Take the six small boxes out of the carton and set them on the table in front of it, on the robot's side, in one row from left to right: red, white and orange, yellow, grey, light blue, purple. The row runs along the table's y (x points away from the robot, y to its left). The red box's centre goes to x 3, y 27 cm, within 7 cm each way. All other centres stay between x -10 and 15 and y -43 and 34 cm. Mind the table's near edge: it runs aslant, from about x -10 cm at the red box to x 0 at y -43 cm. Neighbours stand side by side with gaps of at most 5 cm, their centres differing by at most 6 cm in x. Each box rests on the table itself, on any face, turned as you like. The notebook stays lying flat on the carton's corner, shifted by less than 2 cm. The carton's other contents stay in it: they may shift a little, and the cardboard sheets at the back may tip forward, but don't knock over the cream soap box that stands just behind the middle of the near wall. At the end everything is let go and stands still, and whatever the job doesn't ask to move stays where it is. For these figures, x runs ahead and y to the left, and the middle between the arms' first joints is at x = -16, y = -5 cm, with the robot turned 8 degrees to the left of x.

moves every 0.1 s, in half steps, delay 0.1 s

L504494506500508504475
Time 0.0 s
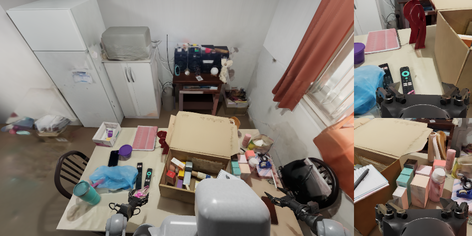C546 R639747332474560576595502532090e624711190 L442778344525555579595501469090e434738199

L511488513500516506475
L518476525503530512482
L522468533503542518495e379460559
L526458540501550522500e355444587
L534456540497552524500
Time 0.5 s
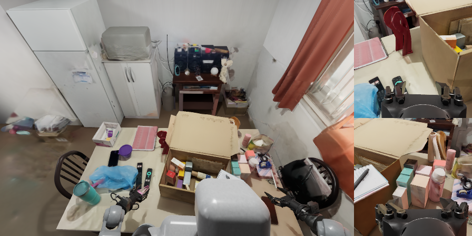C546 R639747332474560576595502532090e624711190 L447772350539558572584510446065e417733210

L537452544500552526500
L541448546500552528500
L543448546498552528500e399404654
L547446547496550528500e418386663
L549452543494548530500
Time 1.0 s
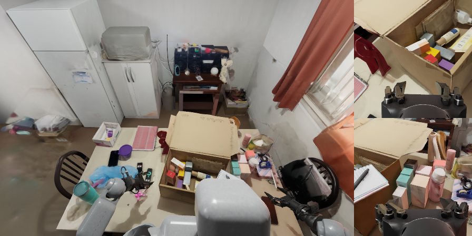C546 R639747332474560576595502532090e624711190 L459760360553570548545524414065e388714243

L550452539496546532500
L552454537494544532500
L556456535494542534500
L560466532494538536500
L566476528492536537500
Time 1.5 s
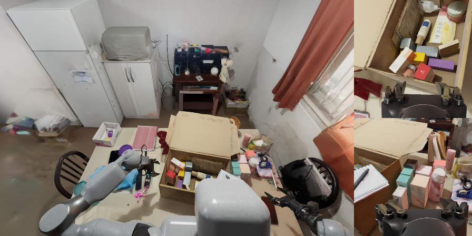C546 R639747332474560576595502532090e624711190 L472750368546586524504525403065e383685281

L568498524492534539500
L567516522492534541500
L555546515490530541500e623414621
L543566513492524539500e626436605
L520588507494518532500
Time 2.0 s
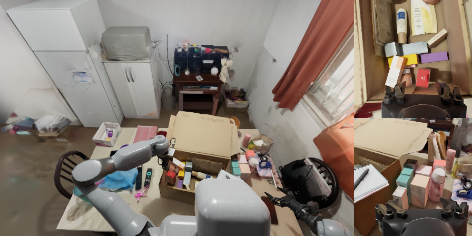C546 R639747332474560576595502532090e624711190 L490753373515599506465511407065e409657318

L508596504494514526500
L498586500495508518500
L496570502497506514500e552504537
L496546500498502508500e539494522
L496528500
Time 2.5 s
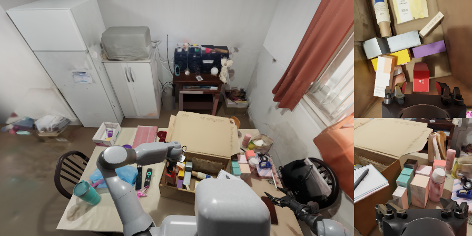C546 R639747332474560576595502532090e624711190 L492772374497600502455500411065e427656333

L496512500
L500506500
hold
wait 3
L498524502
L494546502
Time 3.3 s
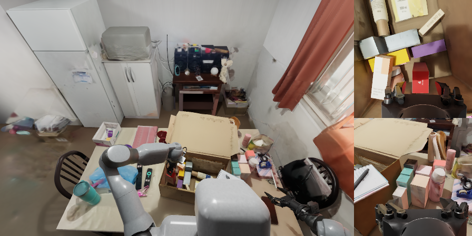C546 R639747332474560576595502532090e624711190 L491776374496600502455500411065e430656335

L490564499
L490568501e521522521
L490560499e525514519
L490548499
L494532500
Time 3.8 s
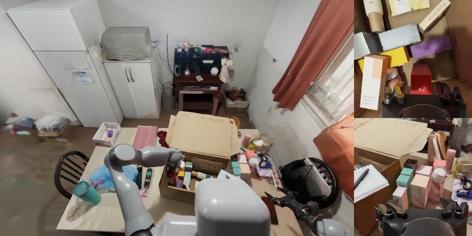C546 R639747332474560576595502532090e624711190 L490790375496600502455500411065e433661339

L496520500
L498508502
Le512492503
Le512490501
hold
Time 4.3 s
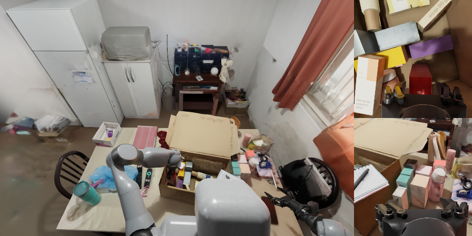C546 R639747332474560576595502532090e624711190 L489794375496600502455500411065e434663340

hold
hold
hold
L500498500500500500460
L500498500500500500460
L500500500500500500460
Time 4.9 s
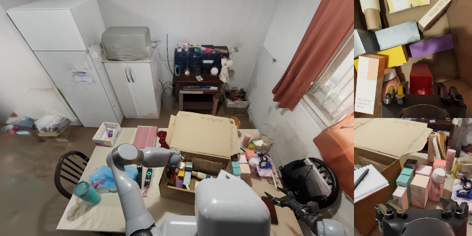C546 R639747332474560576595502532090e624711190 L489793375496600502455500411047e435661340

L500500498500500500461e518484501
L502480498498500500463e518468495
L502458498498500502463
L508420500500498500463
L514392497500498498490
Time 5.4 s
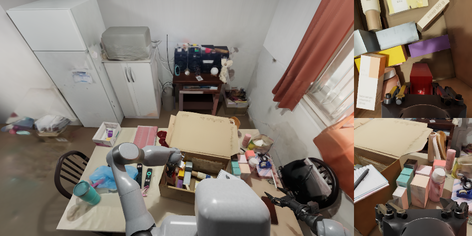C546 R639747332474560576595502532090e624711190 L489788374495600500456498410038e436656338

L518370493500496494490
L515362487498494494490
L511360477498492494490e488420431
L508360473498492494490e488424427
L492362466498492498490
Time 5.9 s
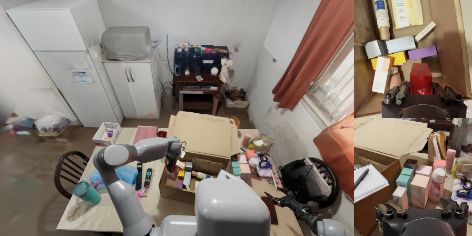C546 R639747332474560576595502532090e624711190 L491756369498600496460496408038e432639324

L486364461498490498490
L471380448496490500490
L458396436494492502490
L441434417492492504490e482452397
L428464406492492506490e483456391
